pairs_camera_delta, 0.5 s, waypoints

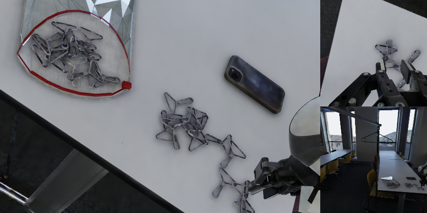R 182 151 860, -49 45 75, -87 -30 -39, 31. Camera 696, 47 -44 -76

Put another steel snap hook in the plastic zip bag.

position x=-15 y=+39 z=-3 rotation rx=+0.9 ry=+1.1 rz=+0.1 grip=-1
